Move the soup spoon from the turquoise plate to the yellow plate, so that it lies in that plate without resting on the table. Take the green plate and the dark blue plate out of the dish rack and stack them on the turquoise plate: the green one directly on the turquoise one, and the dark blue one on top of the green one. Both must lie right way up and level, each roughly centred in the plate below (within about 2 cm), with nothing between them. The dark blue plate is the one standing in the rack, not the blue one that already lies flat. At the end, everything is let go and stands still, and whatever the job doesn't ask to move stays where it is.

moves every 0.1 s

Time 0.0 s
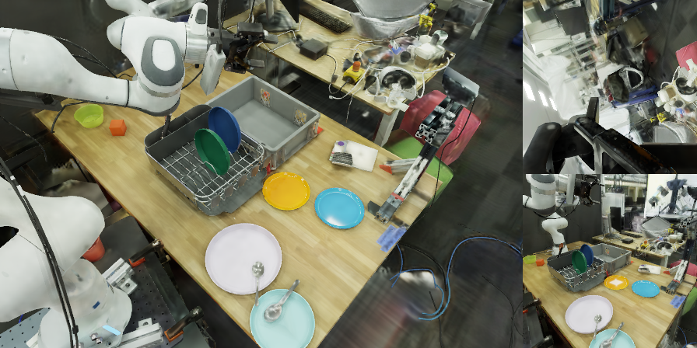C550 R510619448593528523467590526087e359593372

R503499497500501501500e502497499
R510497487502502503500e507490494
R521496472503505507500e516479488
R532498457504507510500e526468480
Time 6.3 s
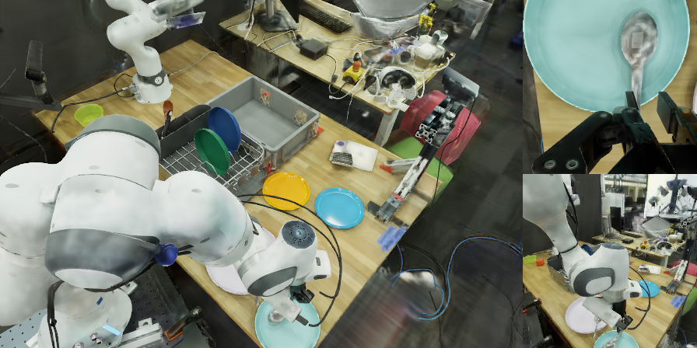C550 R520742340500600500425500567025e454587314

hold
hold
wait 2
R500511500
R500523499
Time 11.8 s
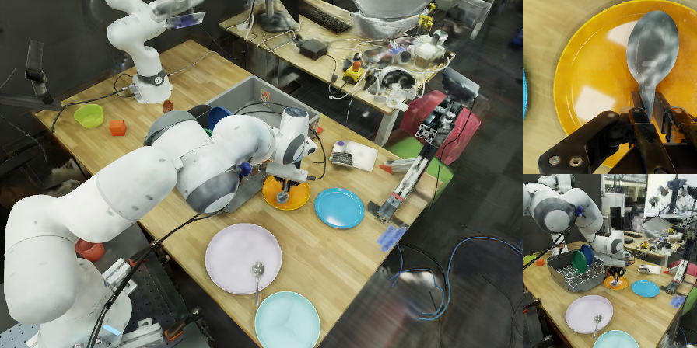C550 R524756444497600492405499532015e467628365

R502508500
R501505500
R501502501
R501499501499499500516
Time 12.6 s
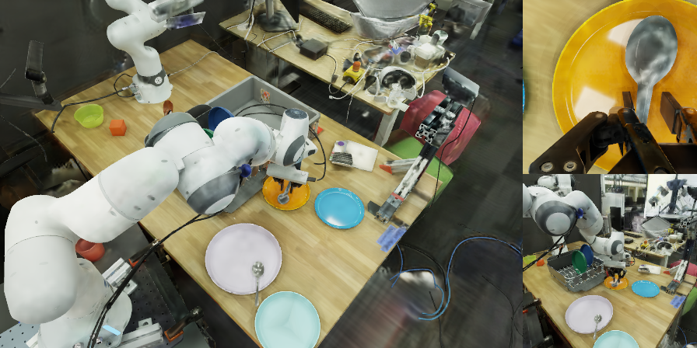C550 R525758444497600492405499531031e467630366

R500500500
hold
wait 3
R501485501
R501470502
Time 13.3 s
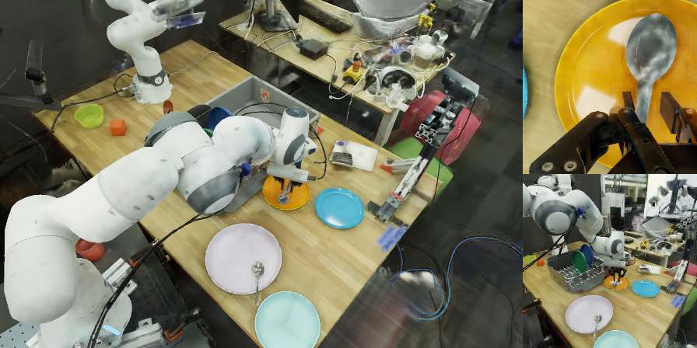C550 R525754444497600492405500532031e466627365

R497453502499498499500
R492449500499497498500
R486450498499494495500
R482452495499492493500
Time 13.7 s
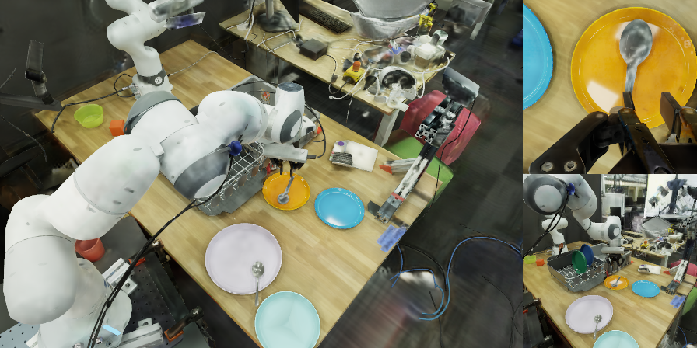C550 R522733445503599490403506525031e461611363

R471455491499488489500
R464459488498485486500
R458465485497483484500
R459468485497482483500
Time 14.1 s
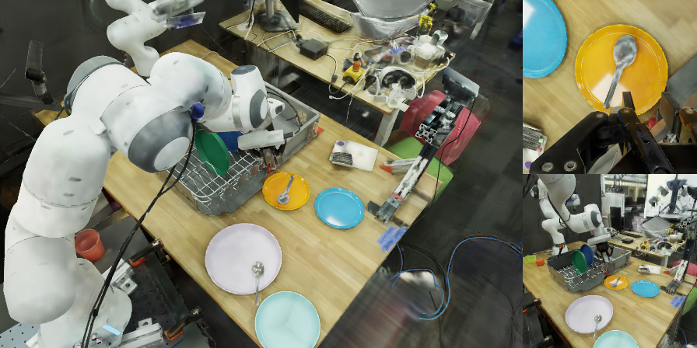C550 R508716441526596490404527500031e446589357

R459471487498481483500
R458472487498482483500
R458475493499482483500
R457477499500481484500
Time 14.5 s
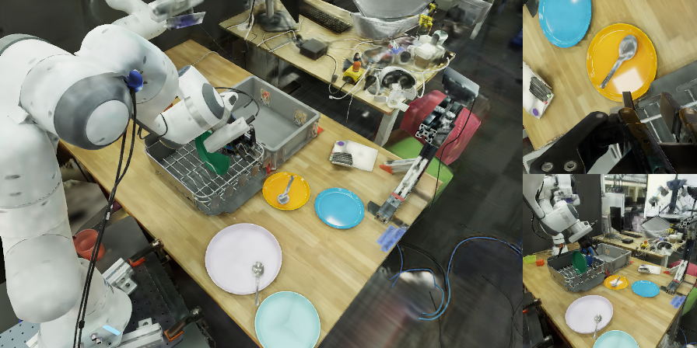C550 R490704438551586499417549473031e427575352

R456483506500481484500
R457486509500481484500
R455491519502480485500
R455494522502480485500
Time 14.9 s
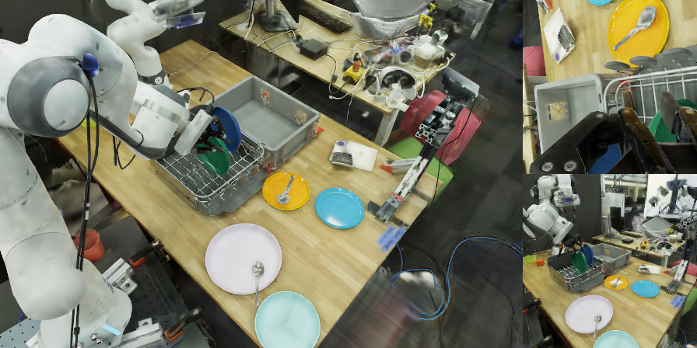C550 R471698445567572519443566451031e415571350

R454498530503480485505
R452501535504481486505
R455504537504481488506
R458506536503481488500
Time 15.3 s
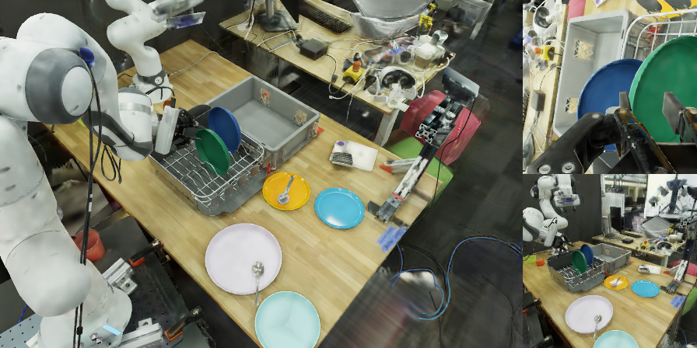C550 R450698460571556543474577442037e413572355

R468505528503485491500
R477504520502490494500
R492501508500496497500
R498501502
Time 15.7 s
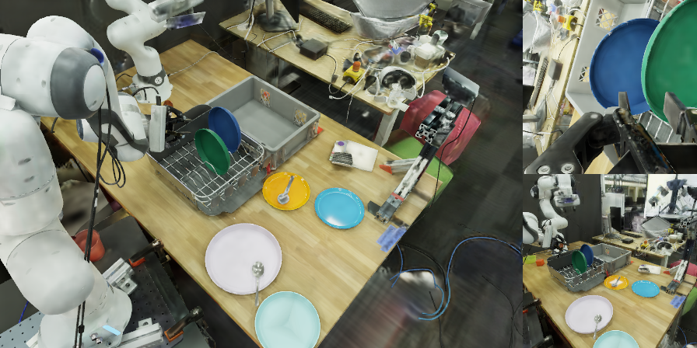C550 R442699467569549553487580442038e414575360

R501501498
R500501498
R500501498
R500501498
hold
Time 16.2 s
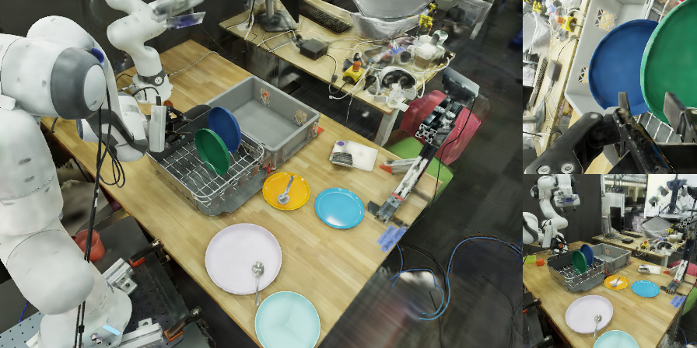C550 R442699467569549553487580442038e415575361

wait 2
R509506502501500499500
R517511505502500498500
R523516509503500498494
R522516511503500498494
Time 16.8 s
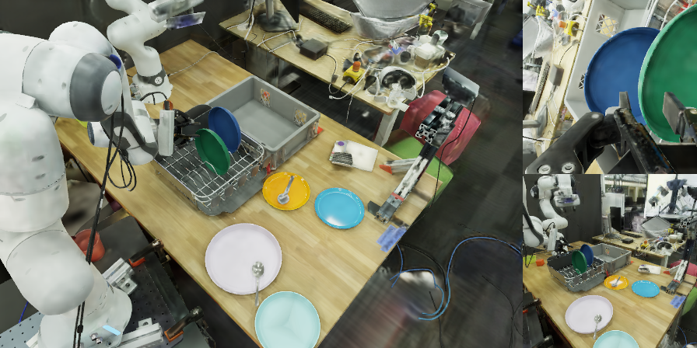C550 R449704469571546553489582444034e419578364

R516510510502500499494
R511508509
R509505509
R510507508
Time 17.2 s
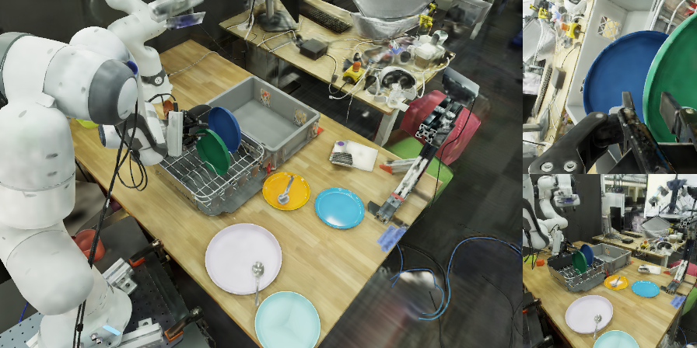C550 R454706472571545554489583445031e424582367

R506505505500499500486
R502502503500499500486
R499500501500500500489
hold
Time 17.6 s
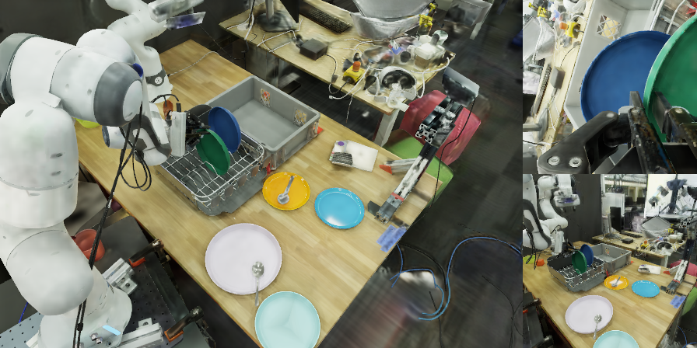C550 R455707473571545554489582444017e425583368

hold
hold
hold
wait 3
R500500500500500500482
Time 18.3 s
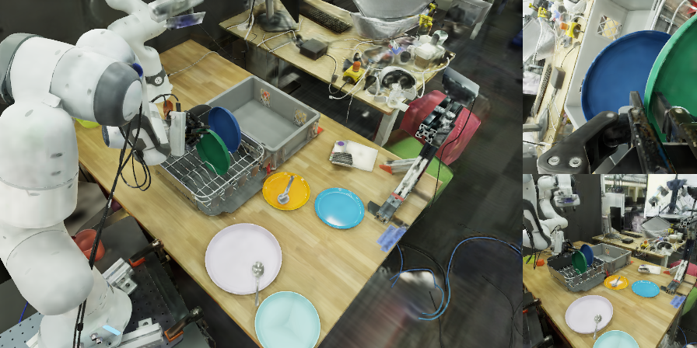C550 R455707473571545554489583445015e425583368

R500500500500500500482
R500500500500500500485
hold
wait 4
R501489501
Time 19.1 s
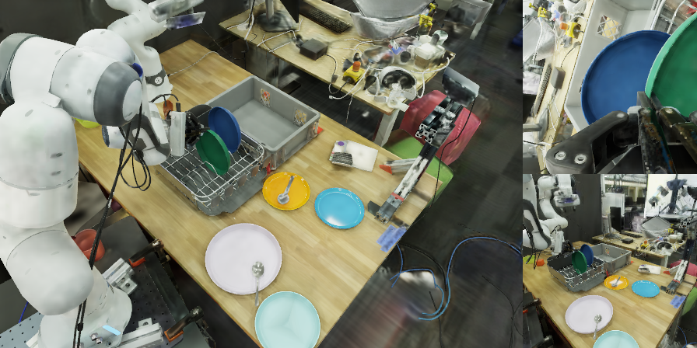C550 R455707473571545554489583445003e424582368

R502478503
R503467504
R503467502
R504463501
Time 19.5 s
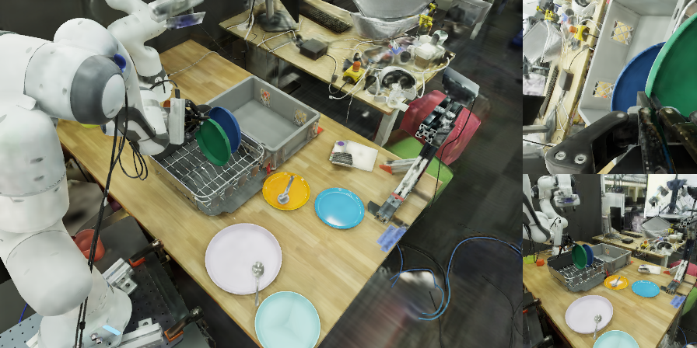C550 R457694475571545554490583445003e419577361

R504456502
R509458490493500502496
R513468478486500503496
R518485464480501505496
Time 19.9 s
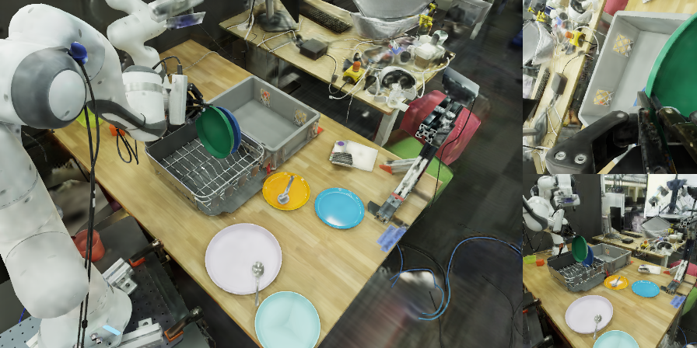C550 R462679469570553547488574434003e411570351

R518496458477501505496
R517503455476501506496
R516500457477500506496
R517500456477500506496
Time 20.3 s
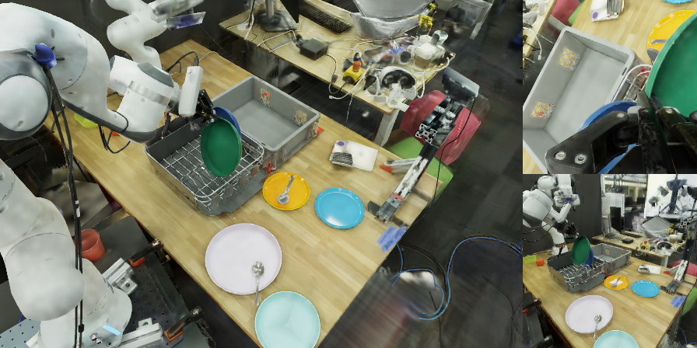C550 R470679451566571525483546413003e405567343

R518502453477500506496
R520507449477500507496
R521511446478499509496
R523518445480498510496
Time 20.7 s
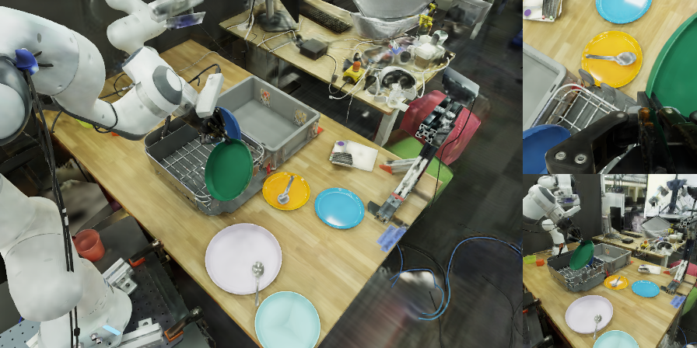C550 R479683429558582499480513403003e402566340

R524521446483498510496
R522526448486498509496
R521530451489497510496
R521533452492497510496
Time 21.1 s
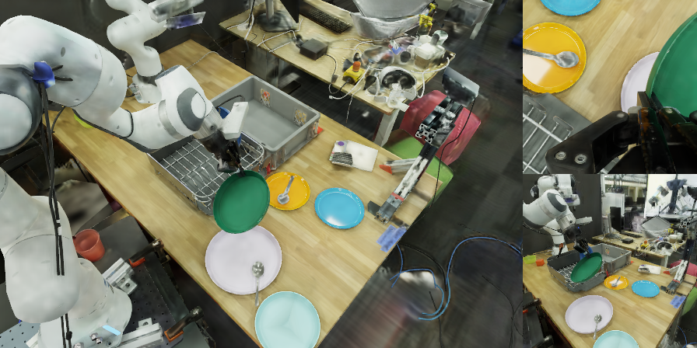C550 R489695407546587483483490402003e408567340

R522535453494497511496
R521536455495496511496
R521537456495496511496
R521537455495496510496
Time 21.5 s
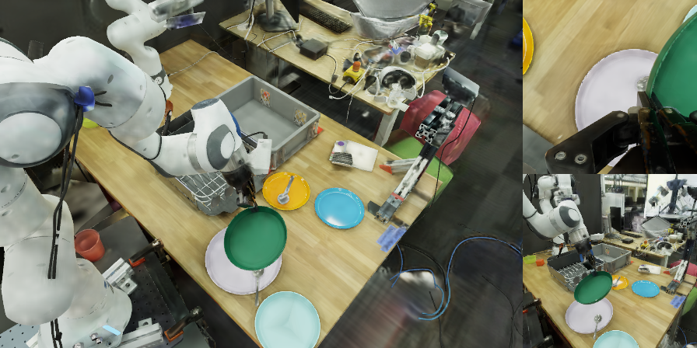C550 R498710386532592477491479403003e421570340

R521537456495496510496
R522536457495497510496
R522536456495497511496
R522537456495496510496
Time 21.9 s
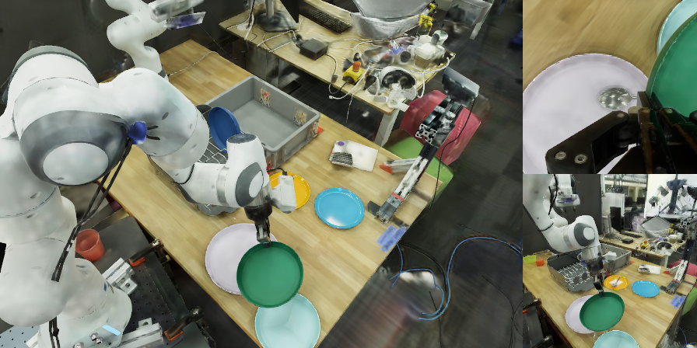C550 R507726367518594471499470405003e437576339

R522537455495497510496
R521534459495497510496
R521531461496497510496
R515523472497498507496
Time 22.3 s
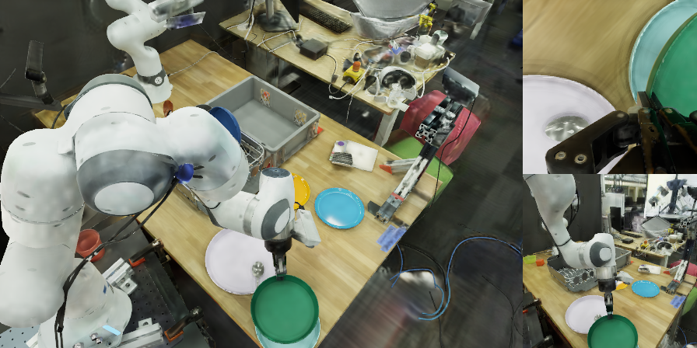C550 R515741349506593465508464407003e452586336

R510516480498498504496
R504505494
hold
hold
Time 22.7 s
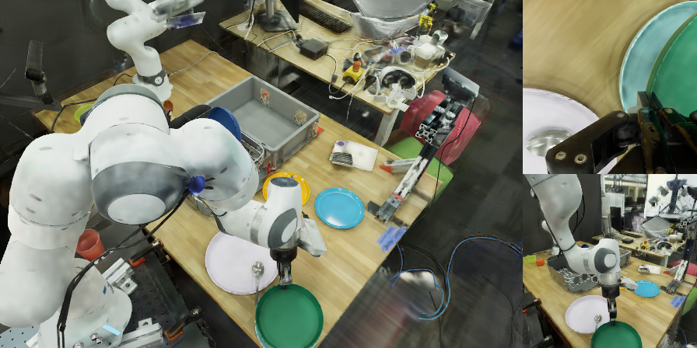C550 R517744346504593464510463408003e456589335

hold
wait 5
R500510500
R499520500
R500522501
